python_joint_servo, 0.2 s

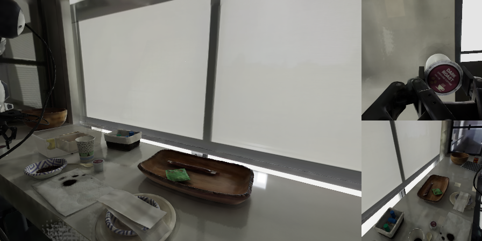R joints 52 40 18 -99 -20 137 -4, 249 623 82, 2 1 -100, -100 10 -2, 49. Camera 1 -468 407, 85 49 -21, 50 -86 3
arm.servo_j([0.914, 0.698, 0.309, -1.729, -0.352, 2.396, -0.072])
arm.gripper.move(0.049)

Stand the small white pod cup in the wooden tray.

arm.servo_j([0.827, 0.564, 0.336, -1.882, -0.295, 2.404, -0.107])
arm.gripper.move(0.010)
